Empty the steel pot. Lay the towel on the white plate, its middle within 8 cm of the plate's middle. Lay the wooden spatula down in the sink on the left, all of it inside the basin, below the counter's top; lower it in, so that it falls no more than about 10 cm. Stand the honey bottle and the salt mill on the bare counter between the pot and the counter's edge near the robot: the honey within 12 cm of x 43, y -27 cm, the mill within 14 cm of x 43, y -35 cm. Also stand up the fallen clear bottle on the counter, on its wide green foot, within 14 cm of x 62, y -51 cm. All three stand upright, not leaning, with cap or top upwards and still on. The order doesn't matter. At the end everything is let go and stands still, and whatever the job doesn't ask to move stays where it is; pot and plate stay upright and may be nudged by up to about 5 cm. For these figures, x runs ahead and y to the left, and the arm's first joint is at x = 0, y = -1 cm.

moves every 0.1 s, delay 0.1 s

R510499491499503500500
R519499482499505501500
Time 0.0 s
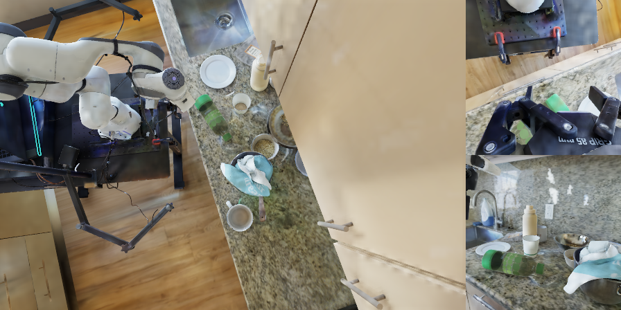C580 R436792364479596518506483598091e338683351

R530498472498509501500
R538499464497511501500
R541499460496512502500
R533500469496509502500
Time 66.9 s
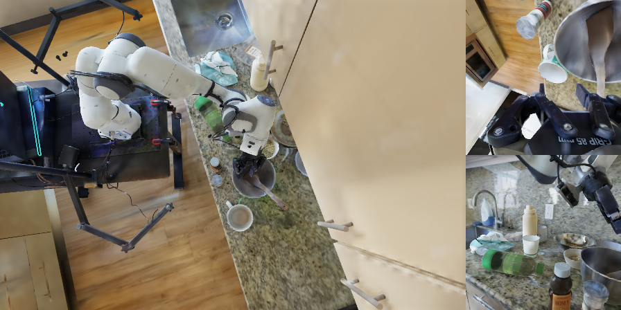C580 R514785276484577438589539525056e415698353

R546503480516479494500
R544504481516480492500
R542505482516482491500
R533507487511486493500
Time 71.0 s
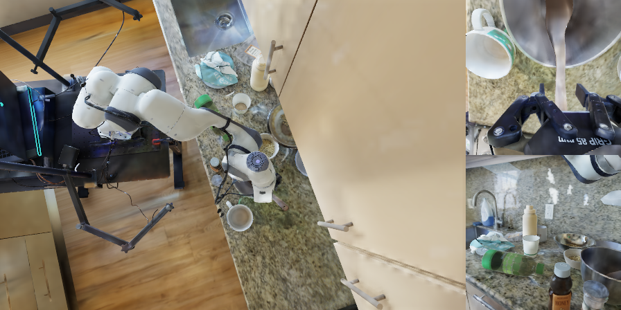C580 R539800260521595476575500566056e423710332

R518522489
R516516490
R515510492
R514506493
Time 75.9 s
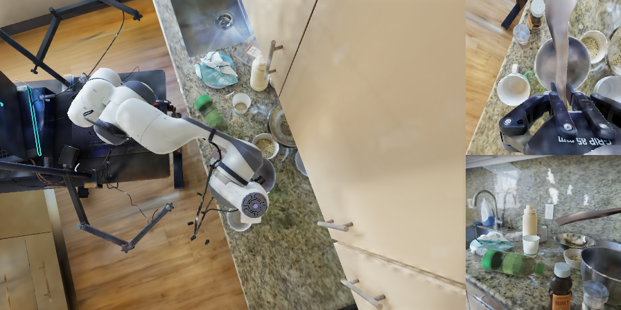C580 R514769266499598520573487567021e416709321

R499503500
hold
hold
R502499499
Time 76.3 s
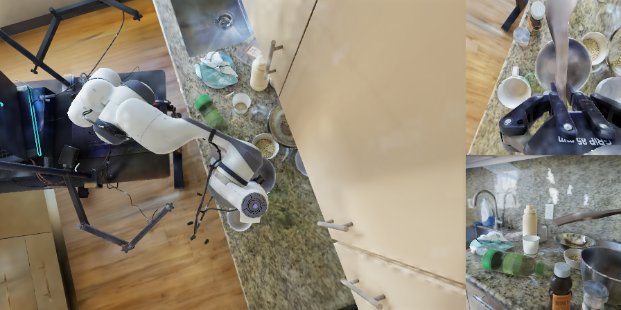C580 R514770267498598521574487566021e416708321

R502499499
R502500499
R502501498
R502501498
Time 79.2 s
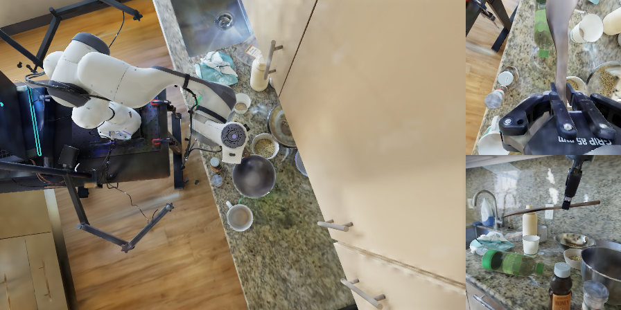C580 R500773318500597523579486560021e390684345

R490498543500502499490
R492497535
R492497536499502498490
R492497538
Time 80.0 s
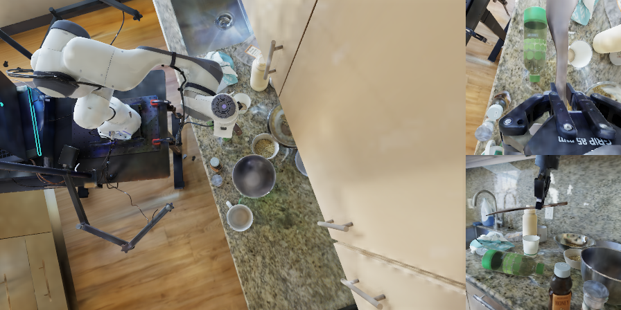C580 R494775341500597524581486557021e380681352

R494498542
R496497535
R495496536500502499490
R495496538
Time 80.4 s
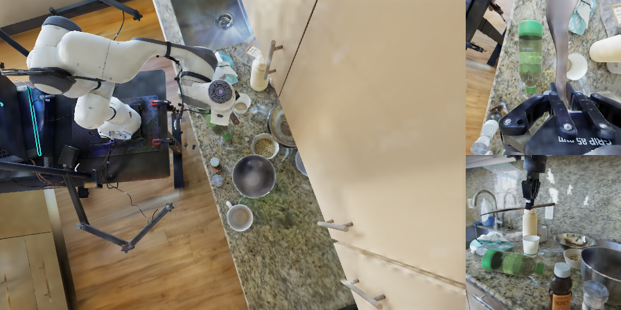C580 R491777353500597524582486556021e376680354

R495497542
R497497534
R497497536499501499490
R497497539500502499490
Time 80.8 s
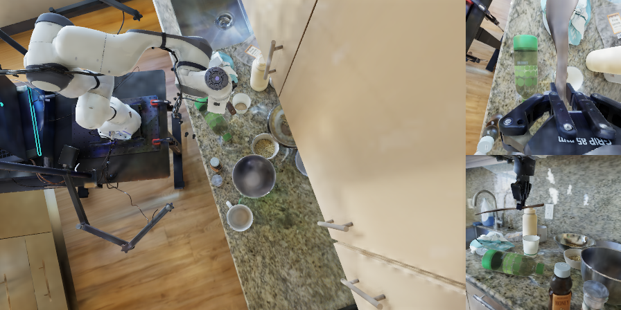C580 R489778364500597524583486554021e373680356

R497498544
R498497536
R498497537500502499490
R498498539
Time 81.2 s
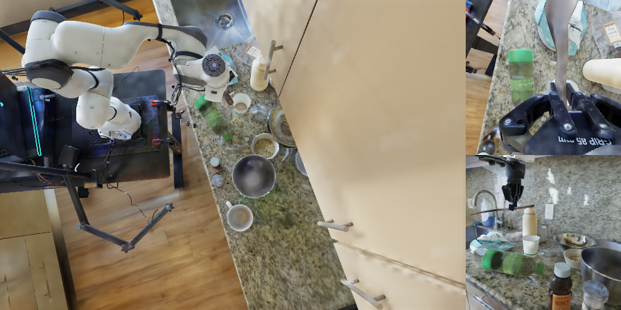C580 R486780376500597524584487553021e371679358

R498498544500502499490
R499497537
R499497538500501500490
R499498540
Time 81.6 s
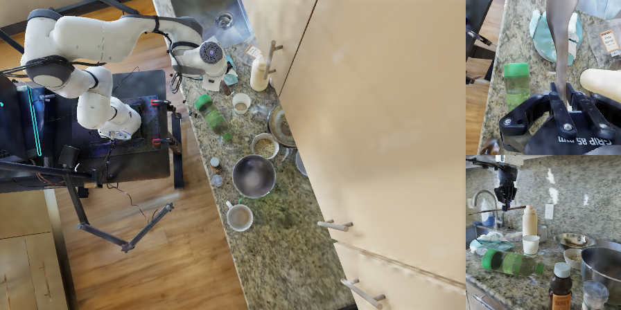C580 R484782387500597524585487551021e370679359

R499499545500502500490
R501498538
R501499540
R502501542501501500490
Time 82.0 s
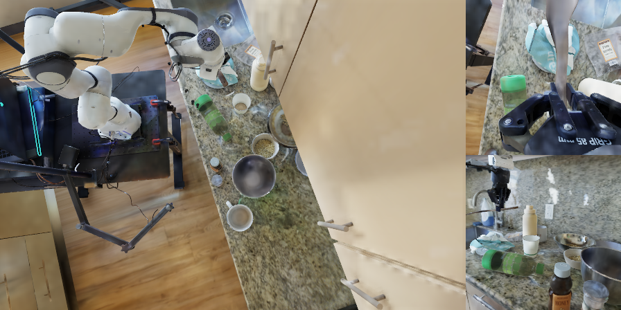C580 R481783398500597523586488549021e370679360

R502502548
R504502540
R505503543501501501490
R505504545
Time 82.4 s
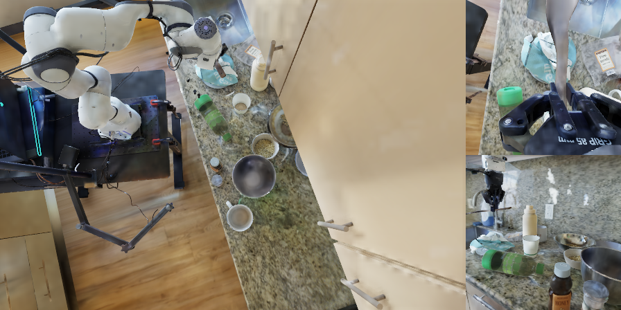C580 R479785409500597523587489548021e371680362

R506505551501501502490
R507502543
R509502545
R510502547501501501490
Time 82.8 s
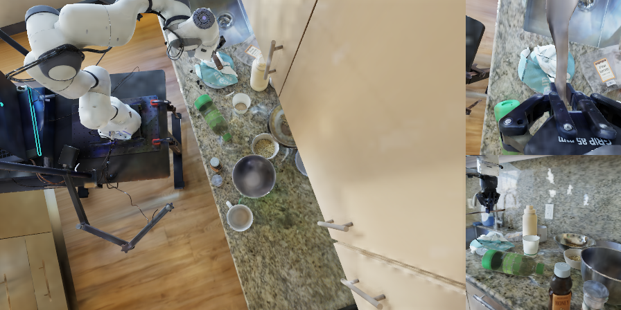C580 R476788420499597524588490546021e374680363

R510503552
R511501544500500501490
R511502545500500502490
R512503547
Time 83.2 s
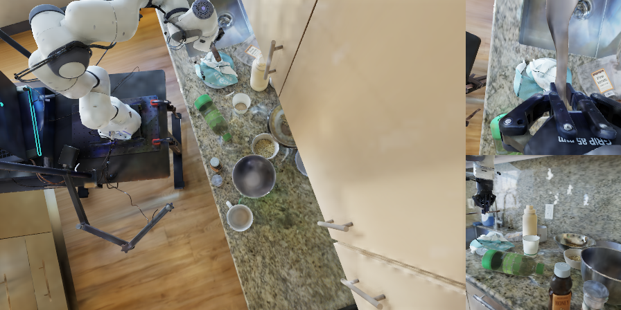C580 R475790431498597524589491545021e378681365

R512505553500500502490
R512503545
R511504547
R511504549500500501490
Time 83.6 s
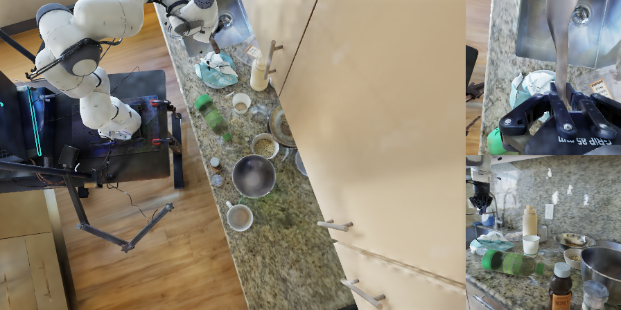C580 R474792442496597524590493544021e383682367

R511505554500501502490
R511503547
R511504549
R512505550500500501490
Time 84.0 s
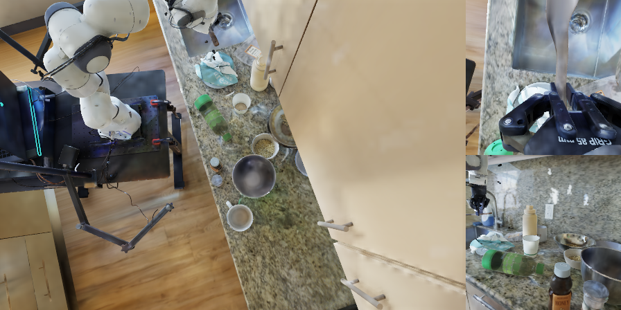C580 R472795453495597523590495542021e389685370

R511506555500501501490
R511504547
R511506548501500502490
R511507549501501502490
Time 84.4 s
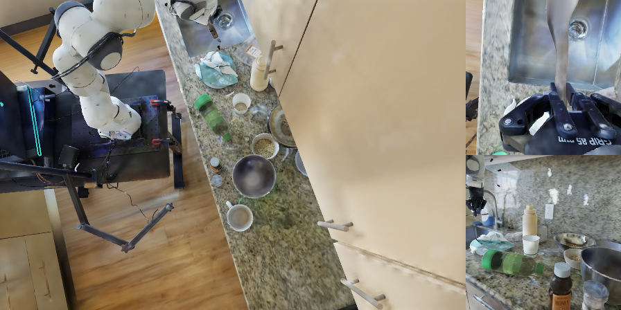C580 R471797465494597523591496541021e395688374

R511509554
R511507546
R511511546501501501490
R512515546500501501490
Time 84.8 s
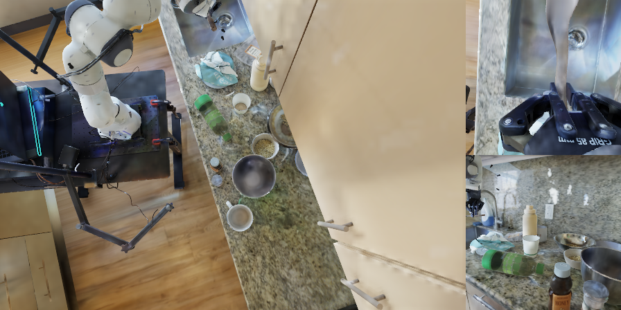C580 R469801476493597523592497540021e401692379

R513519549500501501490
R513516542
R513522541500501501490
R514527539
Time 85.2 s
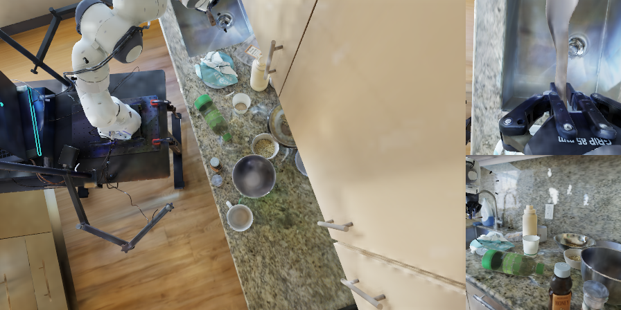C580 R468806487491597523592499539021e406698385

R514532540500501501490
R514527534
R514531531
R515536528
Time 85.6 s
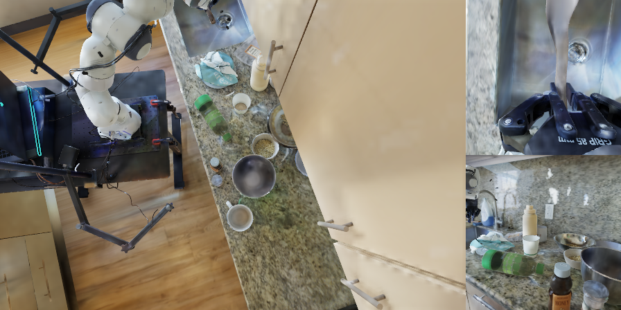C580 R467815494489597523592501539021e410704390

R515541527500501499490
R514534523
R514537520
R514539517
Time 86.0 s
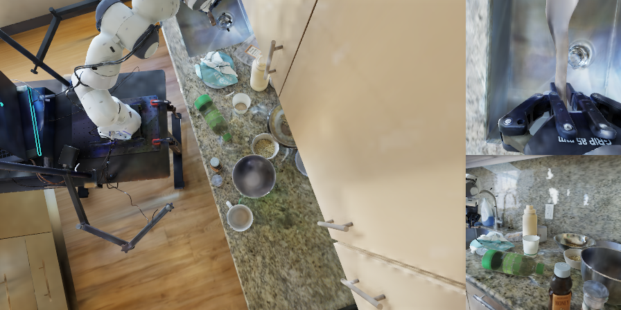C580 R467825499489597523592501538021e414711395

R515544516
R514536514
R514539512
R514542511
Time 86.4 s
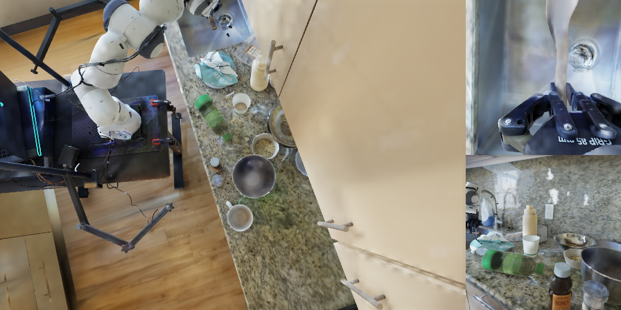C580 R467837500489597523593502538021e417717399

R514547510
R513539509
R513541510
R513543510
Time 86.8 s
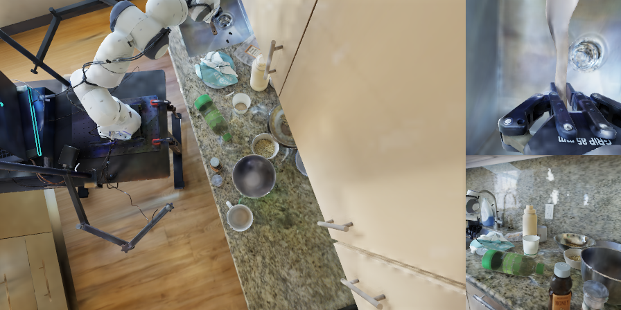C580 R468848500489597523593502537021e419724402

R513544509
R512538509
R512535509
R513531509
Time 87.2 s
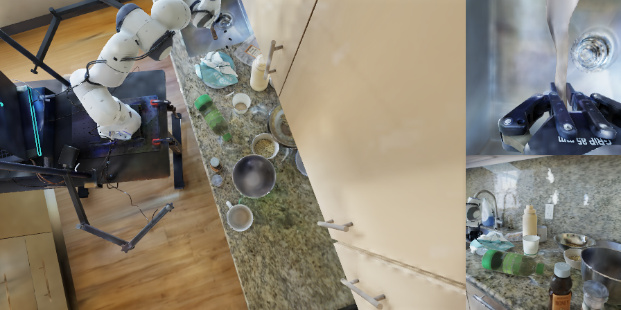C580 R467859500489597523593502536021e421730404

R513527509
R513524508
R512520508
R512517508
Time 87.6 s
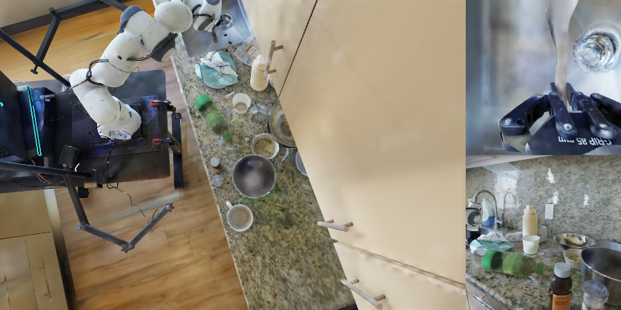C580 R468865501489597523593502535021e422735406

R511516507
R511515507
R511516506
R511516506
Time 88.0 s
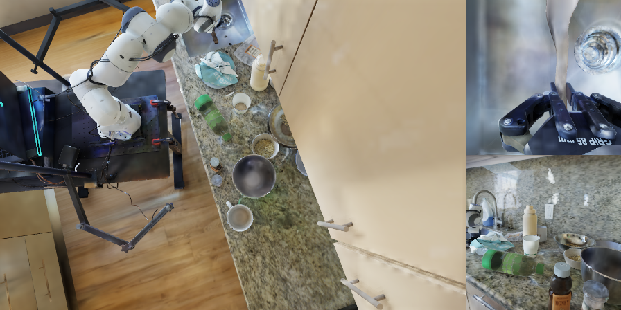C580 R468868501489597523593502535021e422737407

R510514506
R510512506500498498540
R510509506500498498540
R510507506500498498539
